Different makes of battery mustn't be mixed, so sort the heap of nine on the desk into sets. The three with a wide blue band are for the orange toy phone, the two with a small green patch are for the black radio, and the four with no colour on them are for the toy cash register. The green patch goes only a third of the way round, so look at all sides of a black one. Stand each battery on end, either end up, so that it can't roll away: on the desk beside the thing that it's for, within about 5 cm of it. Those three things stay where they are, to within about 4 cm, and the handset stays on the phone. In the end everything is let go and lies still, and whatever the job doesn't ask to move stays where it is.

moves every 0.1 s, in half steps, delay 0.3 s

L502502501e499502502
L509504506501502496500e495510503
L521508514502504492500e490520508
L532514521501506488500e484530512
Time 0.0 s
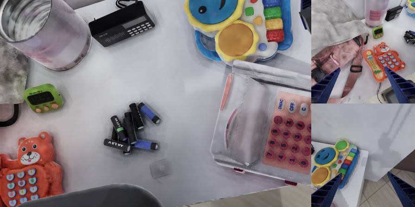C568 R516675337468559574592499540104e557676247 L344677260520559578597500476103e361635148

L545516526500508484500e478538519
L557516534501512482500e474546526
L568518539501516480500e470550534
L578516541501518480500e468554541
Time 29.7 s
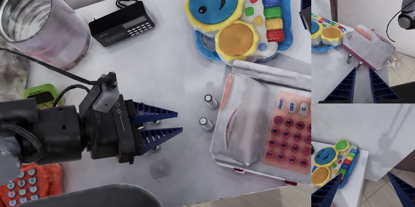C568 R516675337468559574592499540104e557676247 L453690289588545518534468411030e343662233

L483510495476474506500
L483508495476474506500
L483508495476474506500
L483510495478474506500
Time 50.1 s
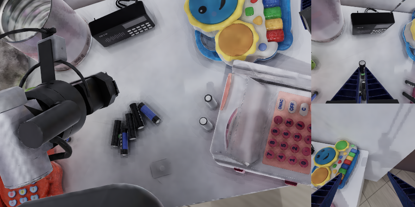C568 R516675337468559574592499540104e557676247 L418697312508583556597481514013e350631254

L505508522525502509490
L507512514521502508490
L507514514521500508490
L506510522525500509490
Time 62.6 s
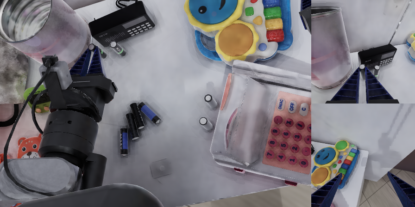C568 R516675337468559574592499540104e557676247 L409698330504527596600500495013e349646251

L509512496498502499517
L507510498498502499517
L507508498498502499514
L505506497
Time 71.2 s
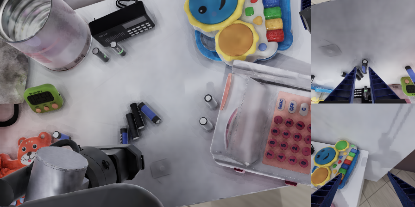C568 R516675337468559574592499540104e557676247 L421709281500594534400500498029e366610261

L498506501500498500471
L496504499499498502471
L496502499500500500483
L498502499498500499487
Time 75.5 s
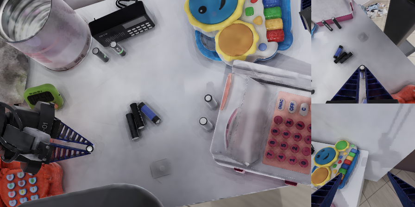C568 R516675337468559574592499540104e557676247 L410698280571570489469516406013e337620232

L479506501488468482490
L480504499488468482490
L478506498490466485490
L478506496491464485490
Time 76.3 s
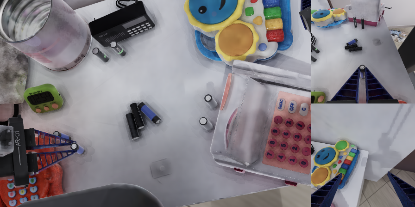C568 R516675337468559574592499540104e557676247 L403697282585550518519503402013e333620217

L480510490501464490490
L482514489503464490490
L492516490502480494490
L499520489496494499490
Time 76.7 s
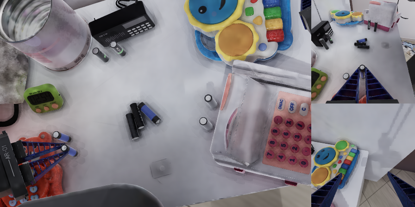C568 R516675337468559574592499540104e557676247 L398697282582541540544501410013e332618209

L501514498
L502512499
L504510499500500500517
L504506499501500498517
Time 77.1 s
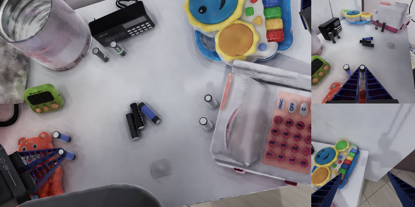C568 R516675337468559574592499540104e557676247 L396700281577539551555500417013e332617206

L507504498499502498515
L507504498
L500490494
L490478491
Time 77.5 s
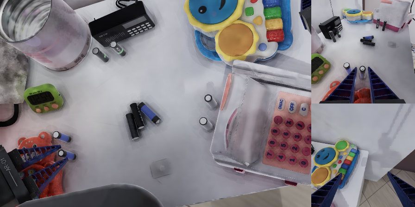C568 R516675337468559574592499540104e557676247 L395701281577539551556500417029e332617206

L495468497502514494500
L508462502503528488500
L521462514506534493500
L530464518508536502500
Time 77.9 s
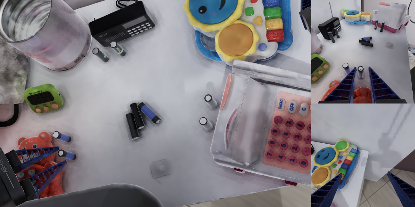C568 R516675337468559574592499540104e557676247 L395698279579538549553498415030e332617206

L521476514505522503500
L508490508504506501500
hold
hold
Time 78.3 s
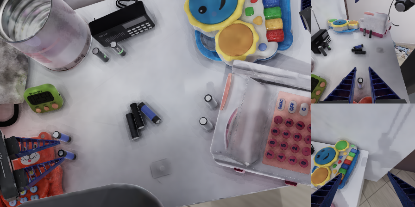C568 R516675337468559574592499540104e557676247 L399691281589534531534499406030e332619211

hold
hold
L512506503497508505500
L521510508494514509500
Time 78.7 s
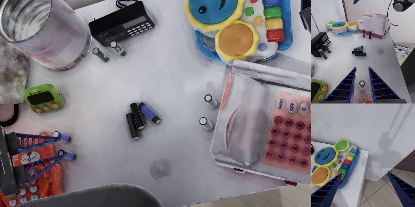C568 R516675337468559574592499540104e557676247 L400690281589534530532501405030e332619212

L527506514497516510500
L524506511497516510500
L525504509498518514500
L527502509502522517500
L527500509502520515500
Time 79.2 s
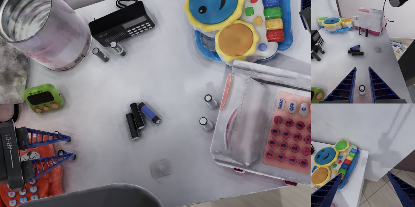C568 R516675337468559574592499540104e557676247 L404693282589541521524498403030e332621216

L527502507504522518500
L527506507505526522500
L519502505505518514500
L517502505506518516500
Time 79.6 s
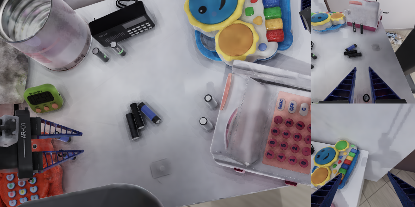C568 R516675337468559574592499540104e557676247 L408694283586551509511499401030e334621223

L518506503508524523500
L526502505510530523500
L520506503510530523500
L517506505512528524500
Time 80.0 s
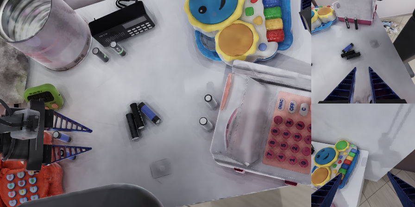C568 R516675337468559574592499540104e557676247 L412696284578562499496503400030e336621230

L515506504514526526500
L516506502514528524500
L516504502514528524500
L512506501516526525500
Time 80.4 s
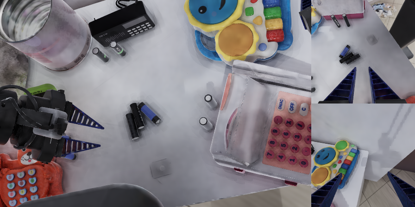C568 R516675337468559574592499540104e557676247 L416697285565575490475509404030e341618239

L512504501516528525500
L506502500509518515500
L506502500509516513500
L504506501511520520500
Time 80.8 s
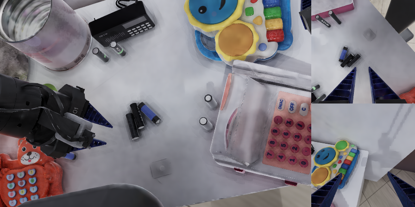C568 R516675337468559574592499540104e557676247 L418699286548587489456513411030e346615245

L509504498509518515500
L506504500509516513500
L502506501512518518500
L506502500510518515500
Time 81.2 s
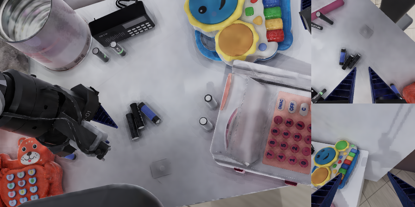C568 R516675337468559574592499540104e557676247 L420700286537592489443513419030e351612249

L504502499510516515500
L502504501510516515500
L504504499510518515500
L502502501506510510500
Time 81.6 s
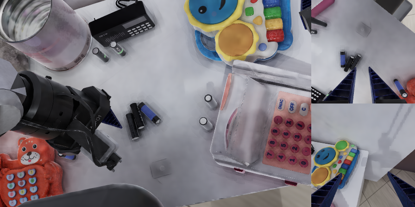C568 R516675337468559574592499540104e557676247 L420700287526596493433513427030e355610252

L502500499508512510500
L502502501510516515500
L504504499512518518500
L504504501512518518500e522502518
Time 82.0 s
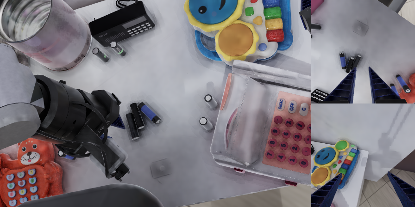C568 R516675337468559574592499540104e557676247 L421701287518598497426511434030e359608255

L502502501512520518500e520506518
L507502498510518515500
L506502500512518516500
L506500502514520518500
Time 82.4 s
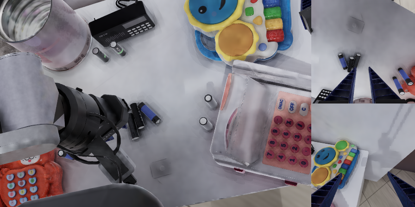C568 R516675337468559574592499540104e557676247 L421702288506600504417507445030e364606258

L502500501510518515500e523504514
L500500500504510507500e508510508
hold
hold
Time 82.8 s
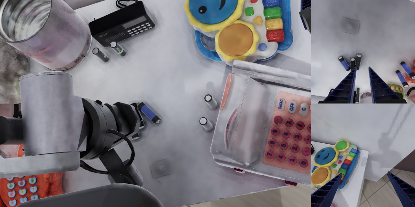C568 R516675337468559574592499540104e557676247 L422702288496599513410502456030e369605261

hold
L506510502510508503500
L511520505518516503500
L511522497514516502500
L507522498513512506500
